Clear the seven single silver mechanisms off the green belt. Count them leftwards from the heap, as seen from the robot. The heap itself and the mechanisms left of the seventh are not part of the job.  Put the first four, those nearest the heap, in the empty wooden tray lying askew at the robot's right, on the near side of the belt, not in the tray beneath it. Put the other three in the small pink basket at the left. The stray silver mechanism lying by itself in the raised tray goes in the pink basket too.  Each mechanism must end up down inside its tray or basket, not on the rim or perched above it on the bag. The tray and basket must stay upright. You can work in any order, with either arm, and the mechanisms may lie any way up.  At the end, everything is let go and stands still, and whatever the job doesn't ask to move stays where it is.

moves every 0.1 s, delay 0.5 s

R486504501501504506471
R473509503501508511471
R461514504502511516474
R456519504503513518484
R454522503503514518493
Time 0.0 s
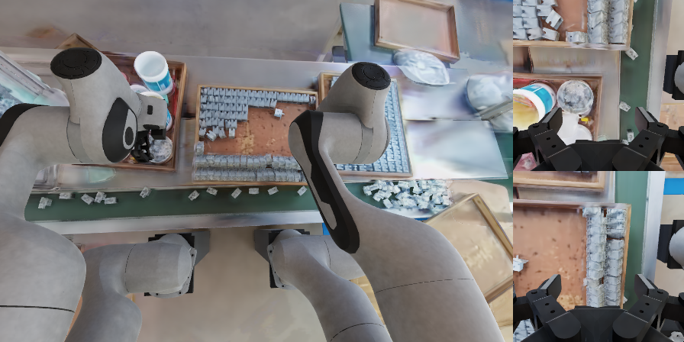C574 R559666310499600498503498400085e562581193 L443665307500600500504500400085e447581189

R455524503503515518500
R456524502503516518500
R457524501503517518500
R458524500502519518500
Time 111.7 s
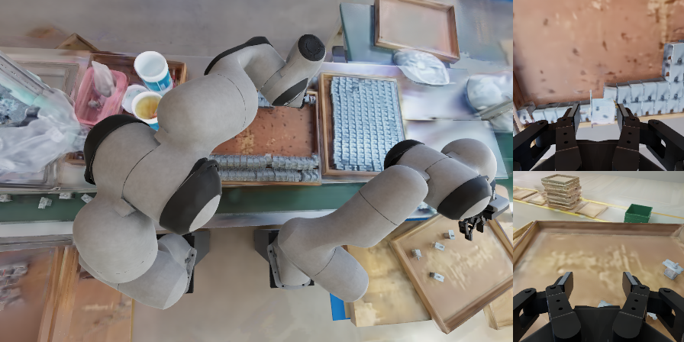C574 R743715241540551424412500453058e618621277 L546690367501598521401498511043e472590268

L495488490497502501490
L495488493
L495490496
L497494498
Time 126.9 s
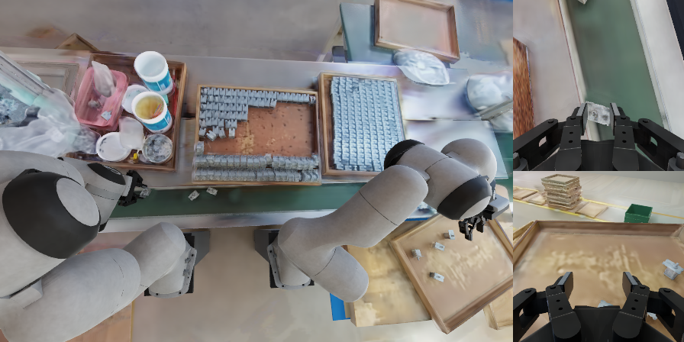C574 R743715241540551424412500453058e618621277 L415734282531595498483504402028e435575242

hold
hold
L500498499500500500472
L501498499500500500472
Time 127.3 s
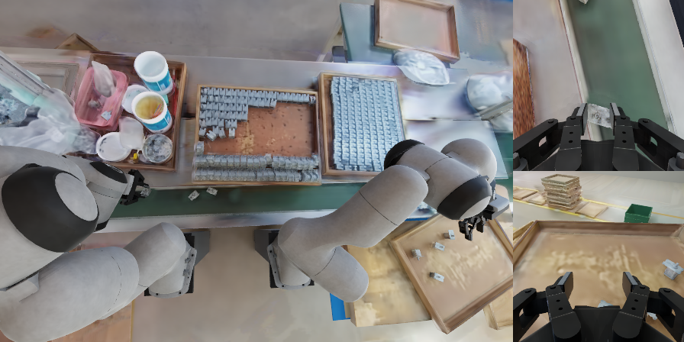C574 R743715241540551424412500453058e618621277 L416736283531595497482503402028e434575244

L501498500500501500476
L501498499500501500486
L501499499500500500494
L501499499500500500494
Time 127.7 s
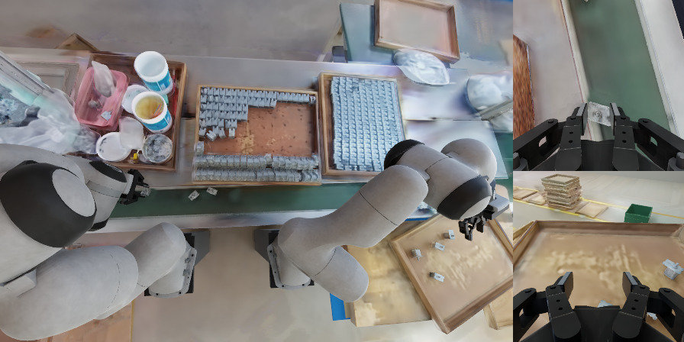C574 R743715241540551424412500453058e618621277 L415736284531595498483503402026e433576245

L501499499500500500494
hold
hold
hold
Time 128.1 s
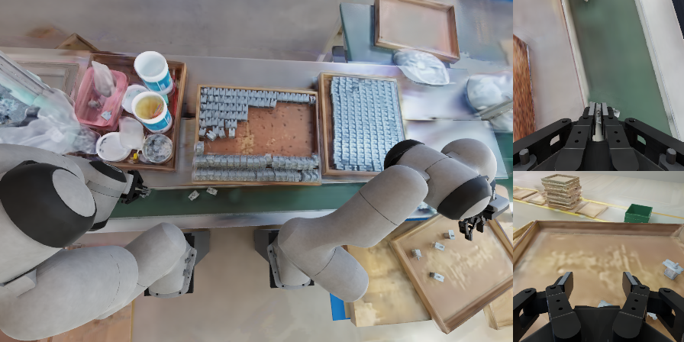C574 R743715241540551424412500453058e618621277 L415736284531595498482503402006e433576244

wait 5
L497488499
L493477498
L489468497
L486462496
L484460502499491501494
L483461508498484500494
L481463515497478500494
L479465521496476500494
L476468527496476500494
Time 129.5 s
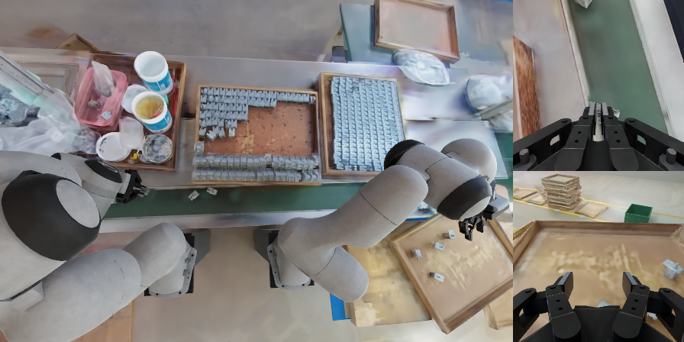C574 R743715241540551424412500453058e618621277 L415731284532595497481504402006e436574240

L475470530496476500494
L474473533496477500494
L475475534496477499494
L475478537497477499494
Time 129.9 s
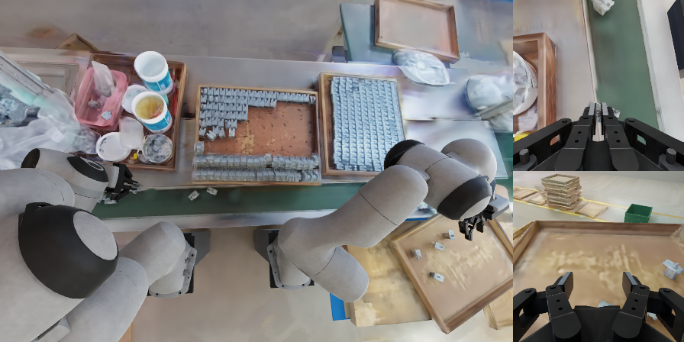C574 R743715241540551424412500453058e618621277 L411721287533595502495504400006e444573230

L475481539497476499494
L476485541497476499494
L477488543497475498494
L477492546498475497494
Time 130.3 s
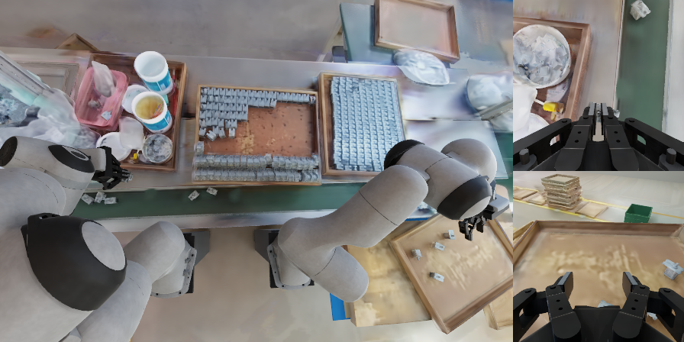C574 R743715241540551424412500453058e618621277 L405711296531595508518502402006e447572227

L476495548498475497494
L474497549499475498494
L473499551499475498494
L473501551499475498494
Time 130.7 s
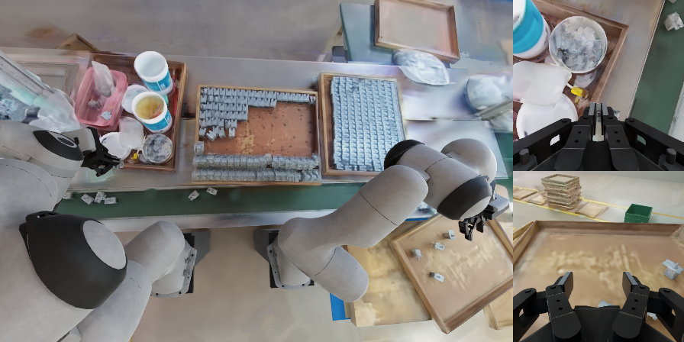C574 R743715241540551424412500453058e618621277 L399704306527595513540502408006e446572228

L473502552500475497494
L473503553500475497494
L473504553500475497494
L473504554500475496494
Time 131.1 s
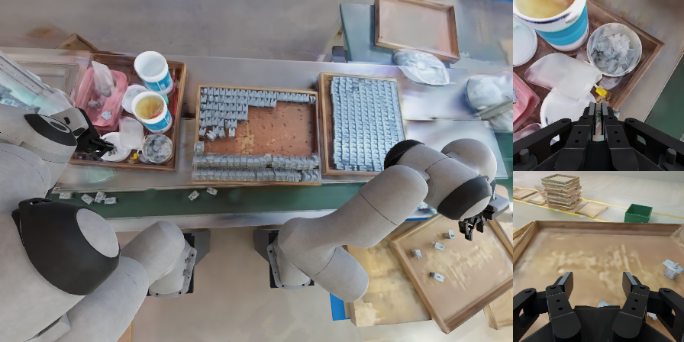C574 R743715241540551424412500453058e618621277 L395699318524595519559501420006e443573232

L474505554500476496494
L473505554501476496494
L473506554501477497494
L473507554501477497494
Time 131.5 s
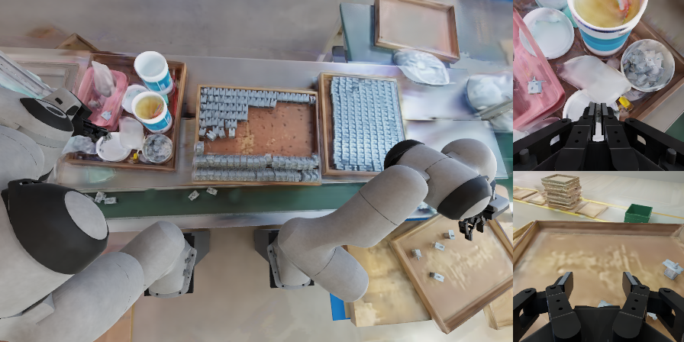C574 R743715241540551424412500453058e618621277 L389697330520595524576500435006e438574238

L473508554501477497494
L473509554501477497494
L473510551501478497494
L476511541500483498494
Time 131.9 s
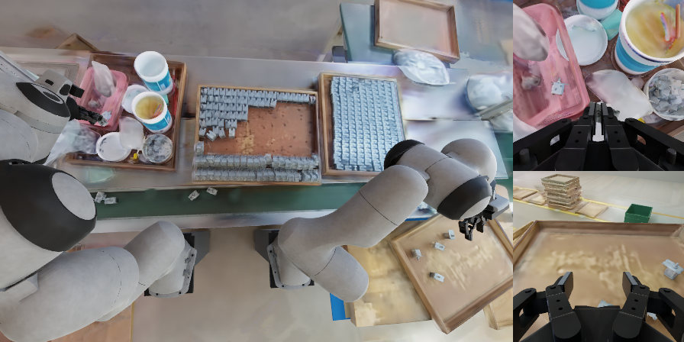C574 R743715241540551424412500453058e618621277 L383695343517594529589498454006e433576244

L477513535500484498494
L479513531500484499494
L480513528500485499494
L482513525500486499494
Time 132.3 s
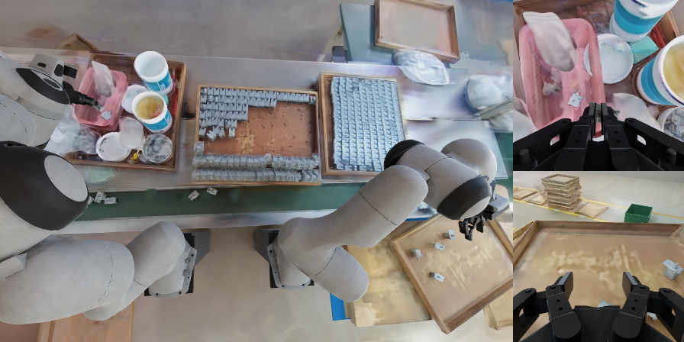C574 R743715241540551424412500453058e618621277 L378694356513593534597496474006e428579251

L484513520500490500494
L485514517500490500494
L485515515499490500494
L486515515499489499494
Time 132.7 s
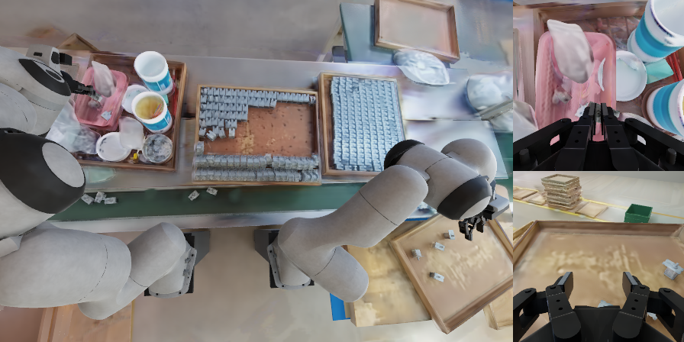C574 R743715241540551424412500453058e618621277 L375694365510592537599494489006e424581256

L486516515499488499494
L486516516500488499494
L487515514500490500494
L488514512499493501494
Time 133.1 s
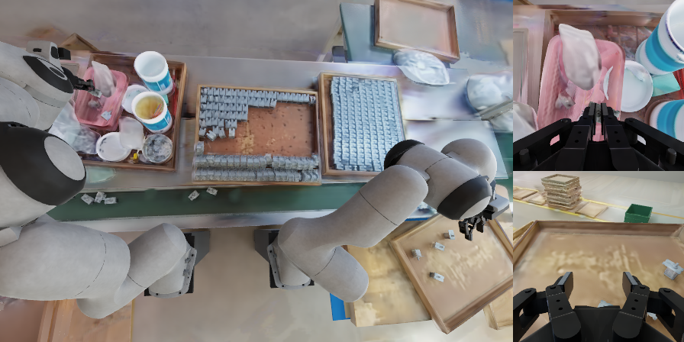C574 R743715241540551424412500453058e618621277 L373695369508592538600492498006e423583259

L488512509499495501494
L489510508499497501494
L489510507
L489510507
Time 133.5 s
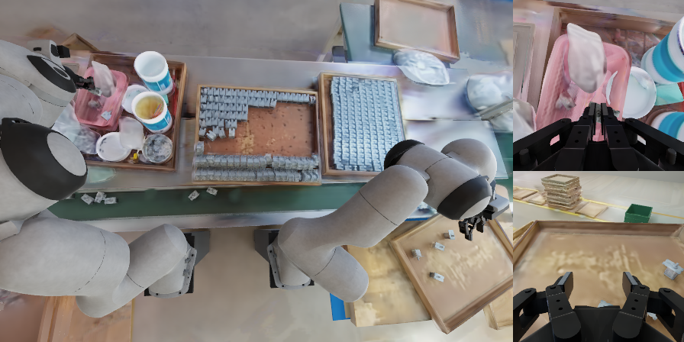C574 R743715241540551424412500453058e618621277 L372697371506592539599491508006e423584260

L491510506
L494508505
L497504503
L499500502
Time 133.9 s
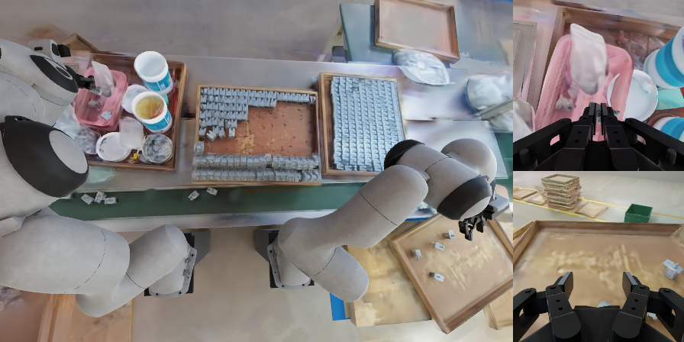C574 R743715241540551424412500453058e618621277 L372697372505592539599491511006e422585262

L500498500
L501497499
L501498498
L502498498
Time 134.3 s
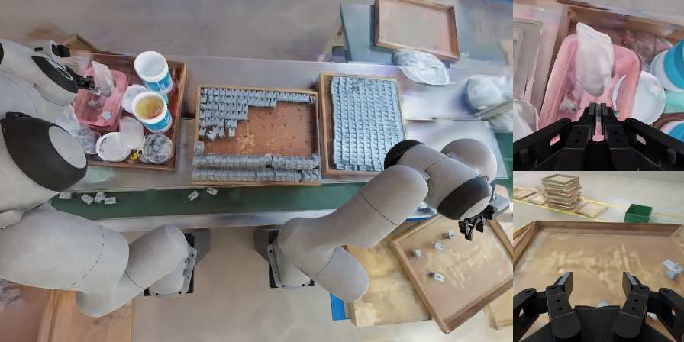C574 R743715241540551424412500453058e618621277 L369700373503592538599491512006e421586264

L501498498
L501498497
L501498497
L501498497
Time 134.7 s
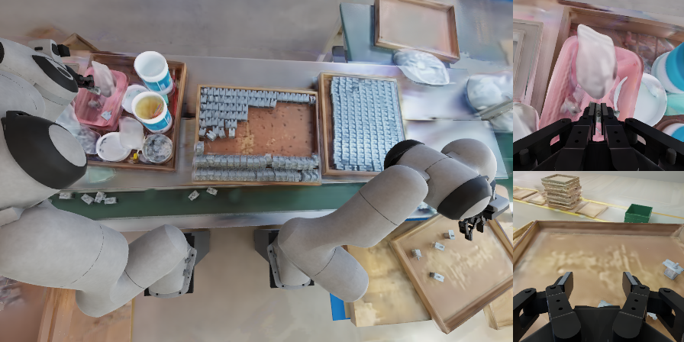C574 R743715241540551424412500453058e618621277 L369700374503592539599491513006e420587265

L501498497
L501514498
L501529499
L500539500
L499548503
L500552505
L501550506
L501547507
L500538507
L498531508503501499494
L497522508503500499494
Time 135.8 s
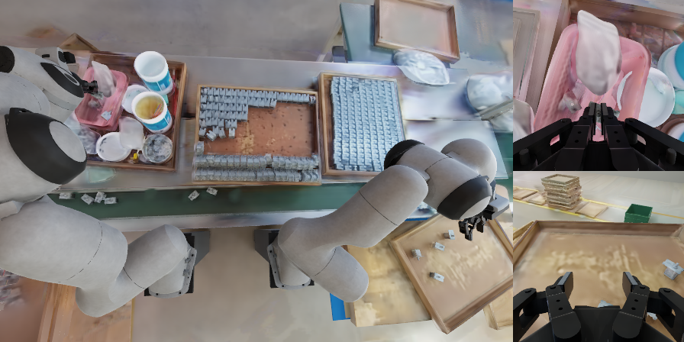C574 R743715241540551424412500453058e618621277 L369707373503593537599492513006e419589267

L496517509503500499494
L496511509503500499514
L497508508503501499514
L497506508503501499513
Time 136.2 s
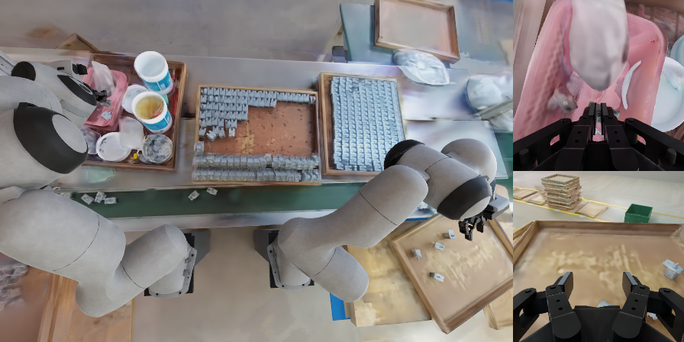C574 R743715241540551424412500453058e618621277 L370721372502593536599492513006e415595272

L497506507503501499500
L497506507
L497506506
L498506505
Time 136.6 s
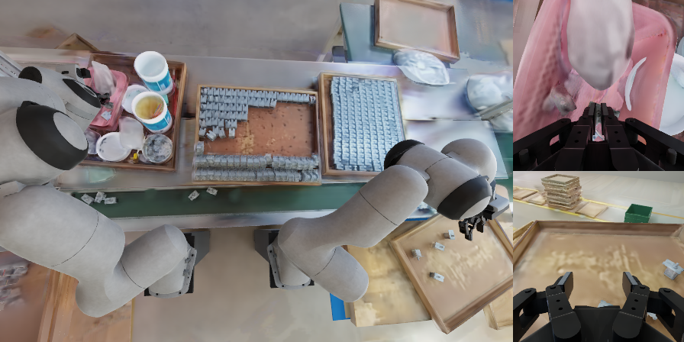C574 R743715241540551424412500453058e618621277 L370725373502593536599493513011e414597274

L498505504
L499503503
L500501502
hold
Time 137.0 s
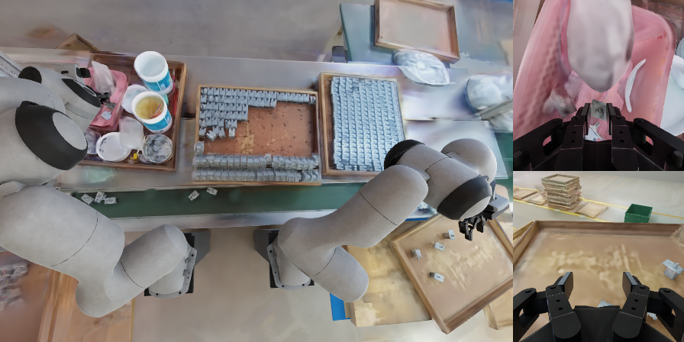C574 R743715241540551424412500453058e618621277 L370725373502593537599492513020e413597274

L501483500
L501468499
L501454498
L503445495
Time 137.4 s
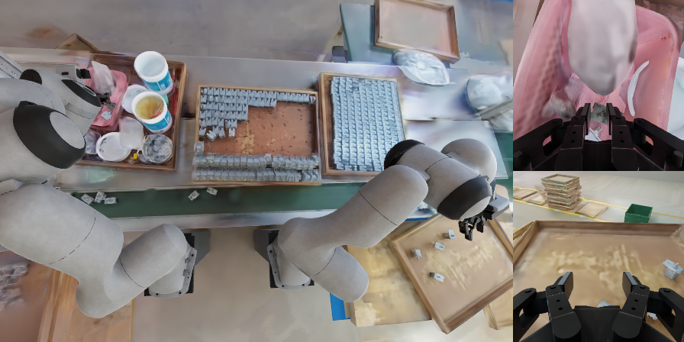C574 R743715241540551424412500453058e618621277 L369727374503592539599491512020e412599275

L505436492497499499538
L506431490497499499538
L507449488496499499534
L506469486496499499525
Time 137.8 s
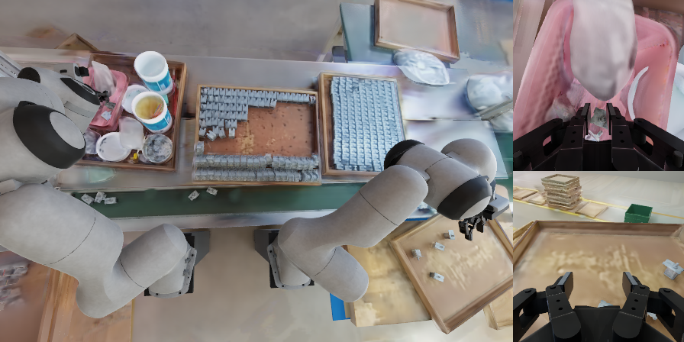C574 R743715241540551424412500453058e618621277 L368724376503592540599492512020e412598274

L506488485495499499516
L505500485495499500507
L506503485495498500500
L506502486495498500500
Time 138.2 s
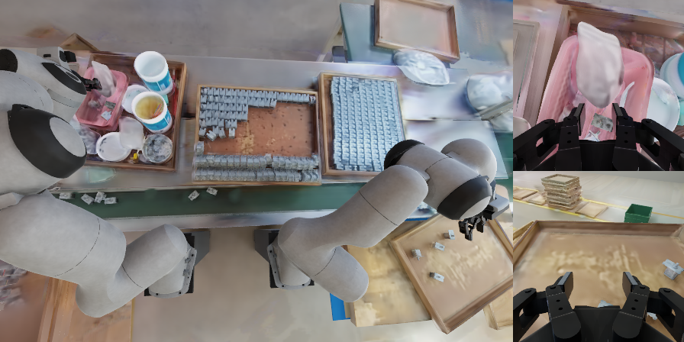C574 R743715241540551424412500453058e618621277 L367707378503591542599491511037e417592269

L505500488496499500500
L504496491
L502495494
L501496497
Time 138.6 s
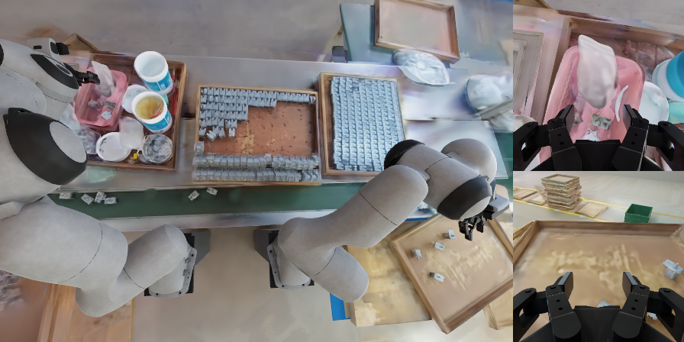C574 R743715241540551424412500453058e618621277 L368701378504591542599491511058e419589266

L500498499
hold
L500502501
L500502502
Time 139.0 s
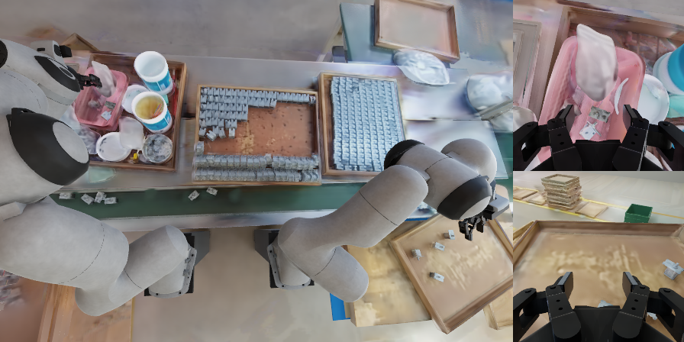C574 R743715241540551424412500453058e618621277 L369702375503592539599491512058e420588266

L499501502
L499501502
L499501502
L499501502
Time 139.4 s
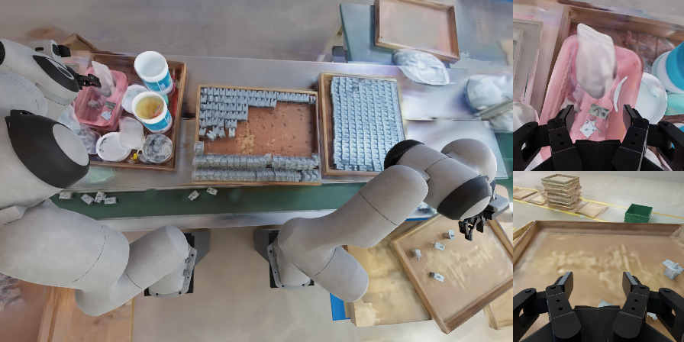C574 R743715241540551424412500453058e618621277 L369701374503592538599492512058e421587265

L499501502
L499501502
L504499488499496496500
L509498473497492493500
L509497474497493493500
L511496465496491492500
L513495460496490490500
L516497453495488489500
L517499449495488489500
L519501448495487490500
L520502449495487490500
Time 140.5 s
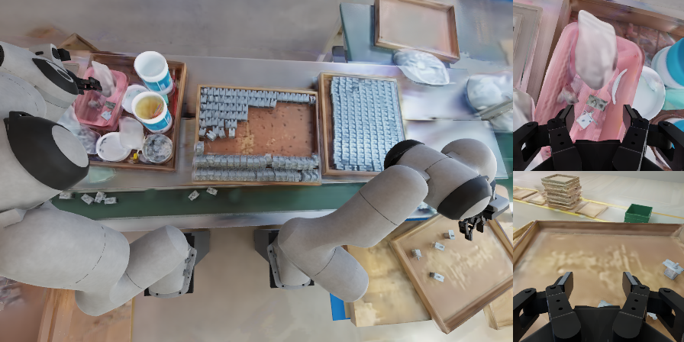C574 R743715241540551424412500453058e618621277 L370702370505593535598488517058e422586263

L522502450495487490500
L523502451495487490500
L525502452495487490500
L526502453496487490500
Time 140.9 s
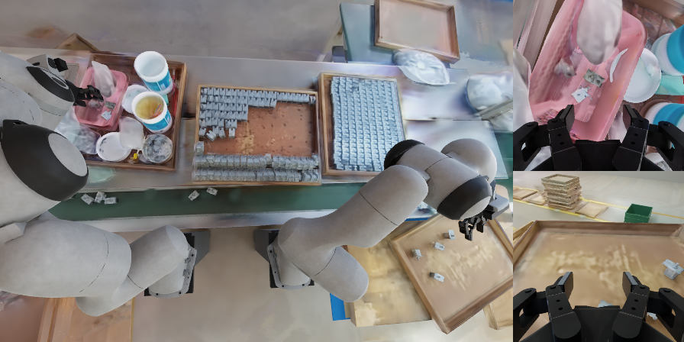C574 R743715241540551424412500453058e618621277 L373703358510595530594481528058e424583258

L529502455496487489500
L530501456495487489500
L532501458495486489500
L534500460495486490500
